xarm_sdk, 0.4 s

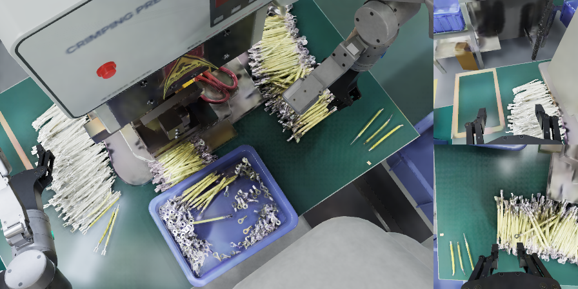R 289 -273 90, -3 23 -97, 99 11 -1, 27. L 473 218 146, 82 -14 -55, -16 -99 2, 72. Camera 138 61 1070, 19 -13 -97, -57 -82 0
right.set_servo_cartesian([288.6, -273.2, 90.3, -179.6, -13.2, 96.4])
right.set_gripper_position(316)
left.set_servo_cartesian([473.2, 217.9, 146.3, 177.8, -56.5, -7.3])
left.set_gripper_position(850)

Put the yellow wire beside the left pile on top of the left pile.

right.set_servo_cartesian([289.7, -276.7, 97.1, -180.0, -14.2, 96.0])
right.set_gripper_position(349)
left.set_gripper_position(808)
